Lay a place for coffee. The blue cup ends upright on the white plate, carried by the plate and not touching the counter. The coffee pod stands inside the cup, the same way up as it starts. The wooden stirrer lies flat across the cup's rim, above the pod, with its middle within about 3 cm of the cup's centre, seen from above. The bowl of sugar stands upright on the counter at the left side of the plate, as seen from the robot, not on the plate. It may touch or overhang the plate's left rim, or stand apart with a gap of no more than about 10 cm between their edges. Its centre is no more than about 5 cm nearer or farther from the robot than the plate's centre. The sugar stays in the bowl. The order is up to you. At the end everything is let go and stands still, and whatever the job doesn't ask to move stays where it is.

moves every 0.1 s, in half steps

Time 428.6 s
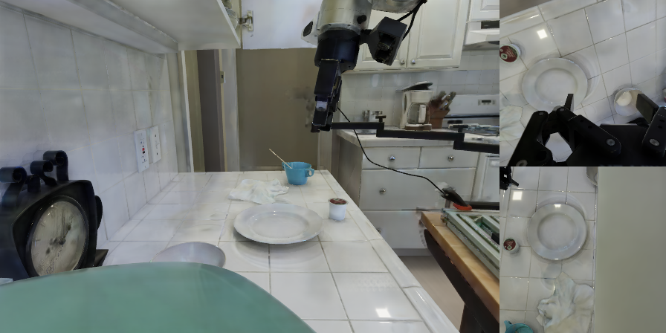C515 R534520380480597484466478409089e655414368

R502506530506500498460
R505510560513500497460
R504510565513500497460
R505512581516500497460
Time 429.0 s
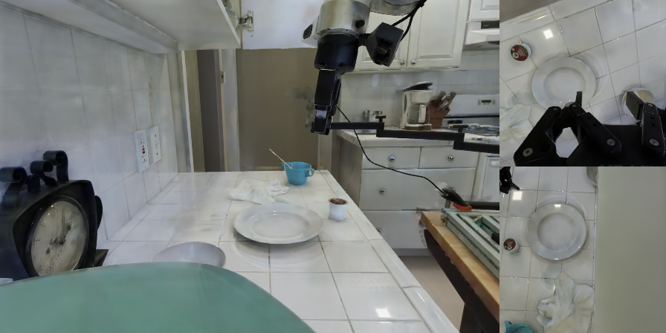C515 R535521386482598488465482408061e654414367

R502512589517498495462
R501514601520498496472
R499514608522496494482
R498514609522496494491
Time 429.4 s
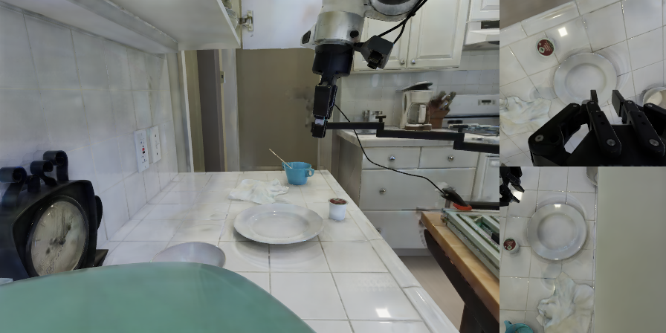C515 R537523397484599496464490407028e652413367

R498514609522496494500
R498514609522496494500
R498514609522496494500
R498514609522496494500
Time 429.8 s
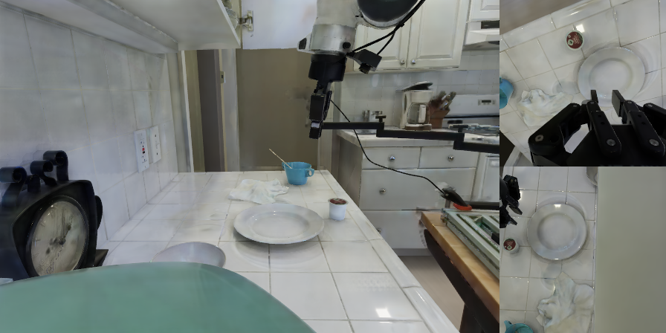C515 R538526412487599506464501407028e647413368

R498514609522496494500
R497514612522496494500
R498512606520496496500
R495508582516498497500
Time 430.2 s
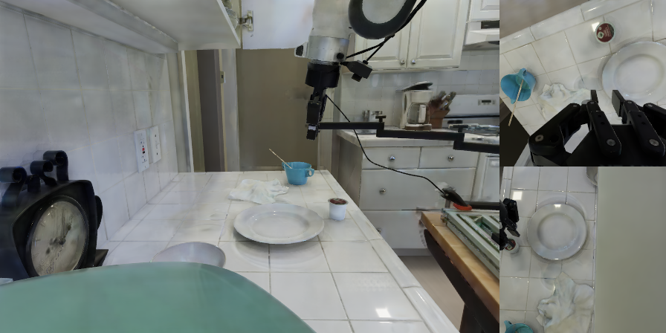C515 R540528428490598517465513407028e641412370

R494506569513498497500
R493504562513498497500
R494502559511498498500
R494502553511500498500
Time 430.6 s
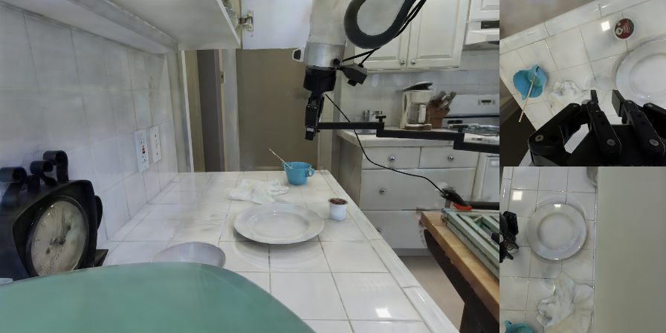C515 R540530435491597521466517408028e637412371

R494502548510500499500
R493500541510500499500
R492500536507502499500
R494500535507502499500
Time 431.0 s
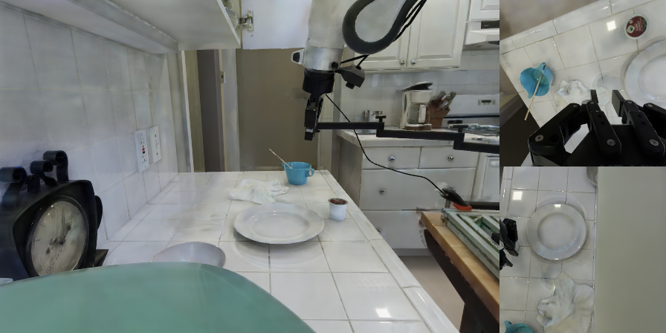C515 R541530440492597525467521408028e635412373

R494500535507502499500
R494500535508502501500
R493498528506502500500
R493496522
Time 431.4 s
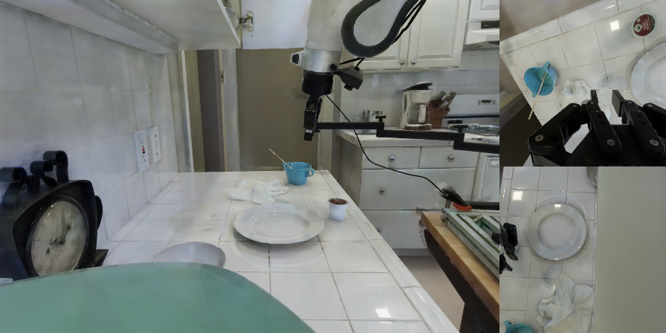C515 R541531442493596526467523408028e634412373

R492496518
R492494515
R492496515
R493496514
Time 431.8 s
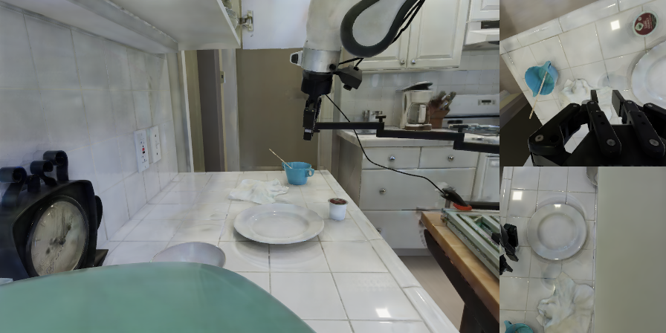C515 R540531443493596527467523408028e634412374

R495496512
R495498510
R497500505
hold
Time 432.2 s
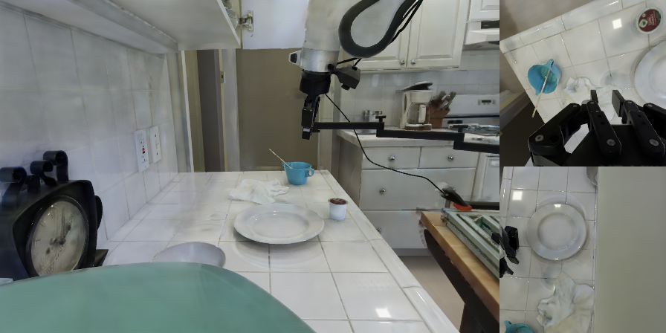C515 R540530445493596528467524409028e633412374

hold
hold
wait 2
R501512526500496500500
R503526551501490499500
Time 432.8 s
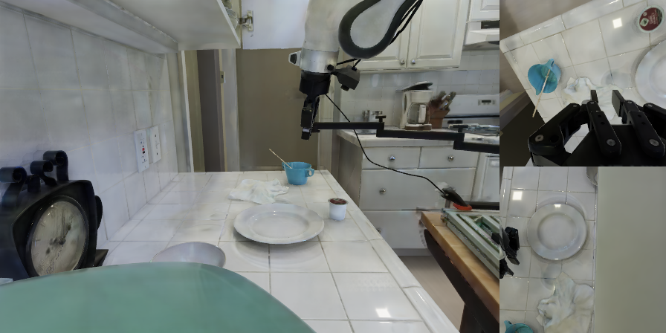C515 R540531446493596528466524409028e632413375

R502534562500488497500
R501546574499484496500
R499554578499480493500
R496560581498478494500
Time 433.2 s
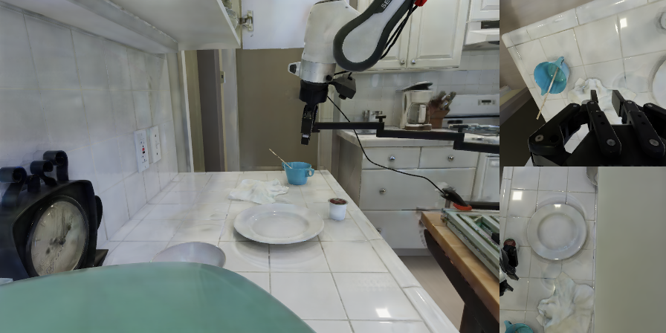C515 R541537457493596529472526407028e626414380

R495546558498482494500
R492548558496484496500
R491550559497482497500
R492554563496482498500
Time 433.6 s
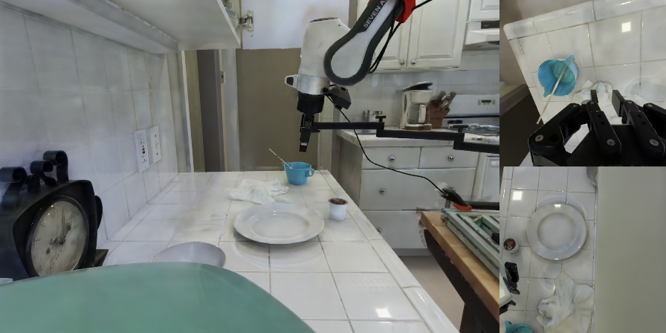C515 R541544466493596528480526406028e618417386

R495546555496484498500
R497542551496486498500
R494534545497488497500
R493528538497488500500
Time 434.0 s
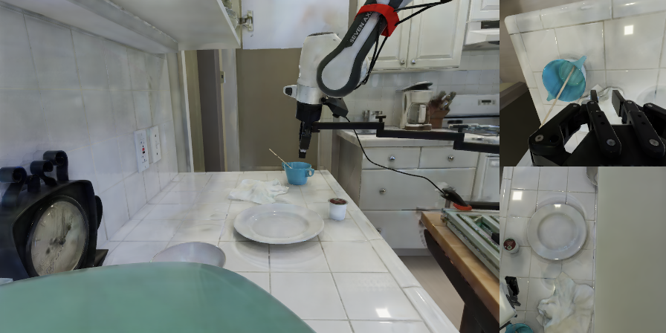C515 R542550473493596527485526405028e612420391

R494524532497490500500
R494522527497492500500
R494518521497492500500
R492516518496492501500
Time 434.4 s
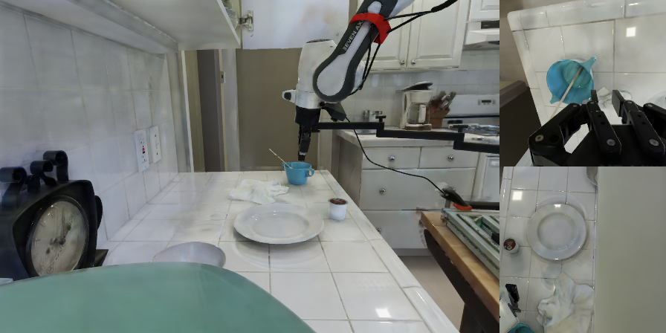C515 R542554478493596527488526404028e609422394

R492514515496494501500
R493512514497494503500
R492512512497494503500
R493510507497494503500
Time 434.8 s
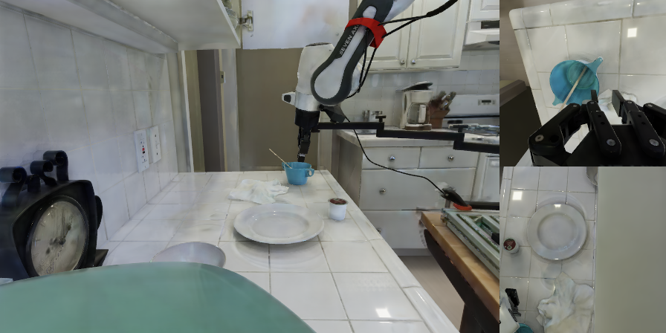C515 R542555481493596527489527404028e608423396

R491506502496494501500
R490504498496496501500
R490502495497496503500
R492500494
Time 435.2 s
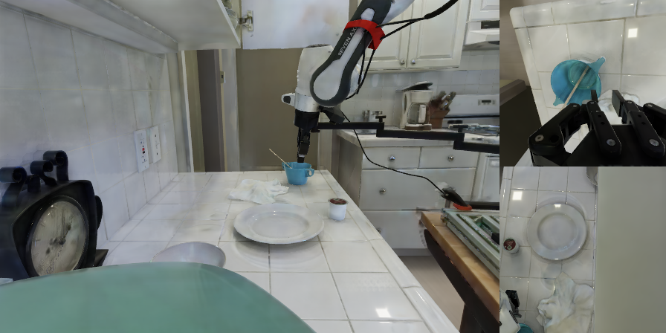C515 R542556481493596527490527404028e607424397

R493500495
R496500496
hold
hold
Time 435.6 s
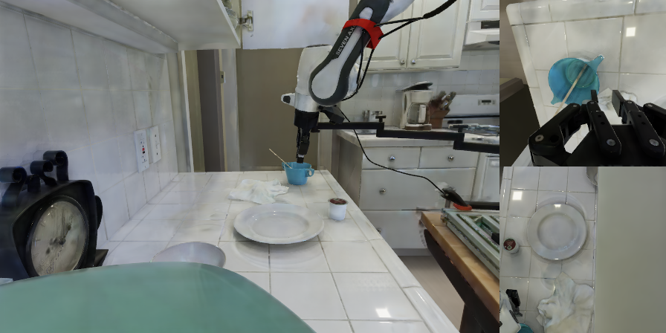C515 R541556481492596526491525404028e607424397

hold
hold
hold
R498520504
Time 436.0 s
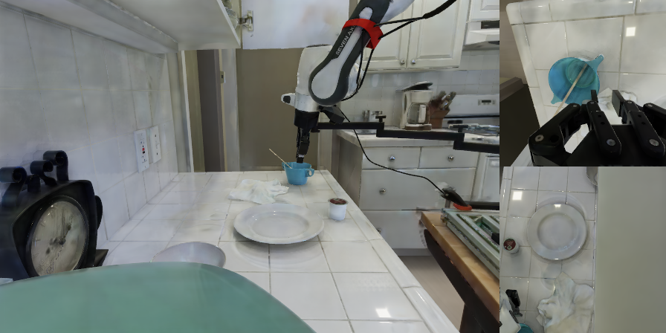C515 R541556481492596526491525404028e607424397

R498536510
R496540511
R496544514
R495538515
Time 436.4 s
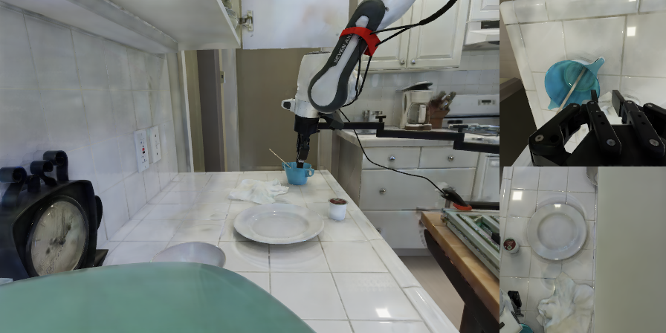C515 R541561482492596526491525404028e605426399

R493534514
R493526514
R494524511
R494520511
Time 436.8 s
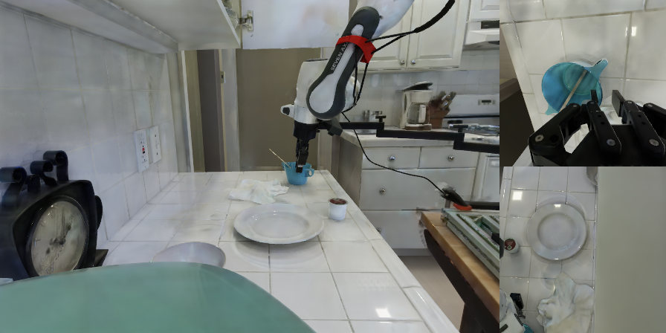C515 R541565483492596526491525404028e602428401

R495520510
R495518510
R497518508
R495512507500500500488
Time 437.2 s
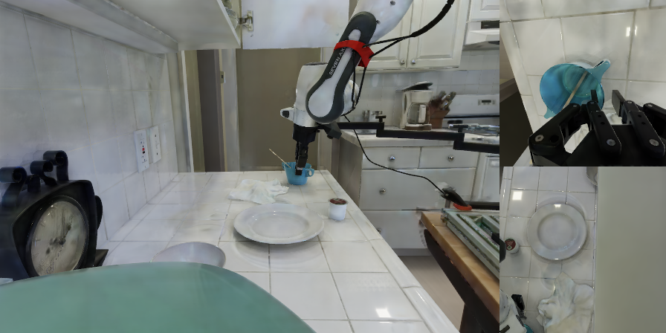C515 R541567484492596526491525404028e601430403

R497508505500500500488
R496504504500500500491
R497502503
hold
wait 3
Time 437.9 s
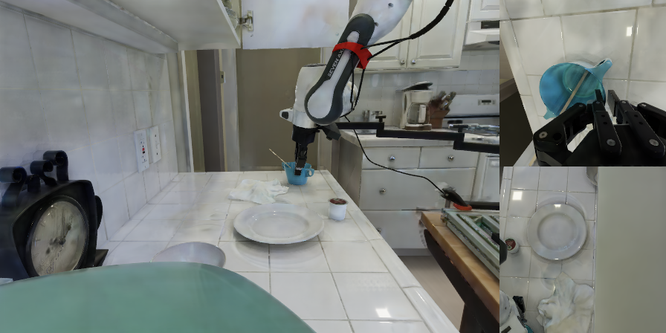C515 R540568484492596526491525404016e600430403

hold
hold
R500500500500500500484
R500500500500500500484
R500500500500500500487
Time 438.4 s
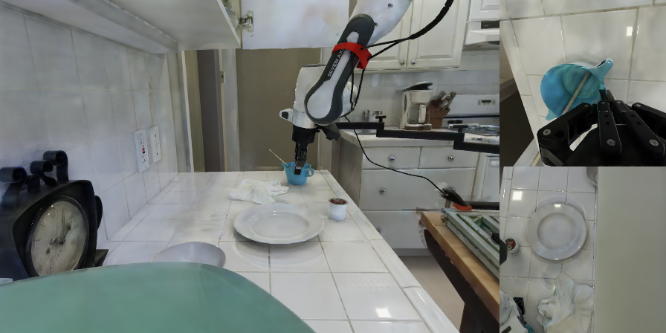C515 R540568485492596526491525404004e600431403

hold
hold
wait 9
R501476499
R501450499
